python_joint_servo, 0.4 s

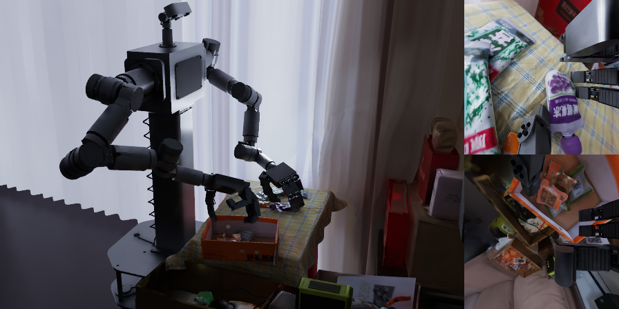R joints -101 29 -132 129 141 19 43, 394 -362 138, 10 -34 -93, -97 -24 -1, 89, tips -59 -43 148, -86 -145 147, -62 -165 144, -6 -90 63. L joints 16 116 -112 58 23 -60 39, 485 47 20, 7 3 -100, 94 -34 6, 59, tips -56 80 130, -74 155 130, -44 164 129, -11 105 32. Camera 907 -1738 897, -32 88 -34, 94 35 0
right.servo_j([-1.768, 0.503, -2.313, 2.257, 2.466, 0.336, 0.747])
right.gripper.move(0.089)
right.move_thumb(-0.059, -0.043, 0.148)
right.move_index(-0.086, -0.145, 0.147)
right.move_middle(-0.062, -0.165, 0.144)
right.move_ring(-0.006, -0.090, 0.063)
left.servo_j([0.279, 2.017, -1.962, 1.013, 0.404, -1.040, 0.685])
left.gripper.move(0.059)
left.move_thumb(-0.056, 0.080, 0.130)
left.move_index(-0.074, 0.155, 0.130)
left.move_middle(-0.044, 0.164, 0.129)
left.move_ring(-0.011, 0.105, 0.032)

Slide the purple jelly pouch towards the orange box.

right.gripper.move(0.092)
right.move_thumb(-0.059, -0.044, 0.148)
right.move_ring(-0.006, -0.090, 0.064)
left.servo_j([0.285, 2.121, -2.093, 0.966, 0.099, -1.065, 0.915])
left.gripper.move(0.042)
left.move_thumb(-0.056, 0.079, 0.130)
left.move_index(-0.070, 0.147, 0.128)
left.move_middle(-0.043, 0.162, 0.129)
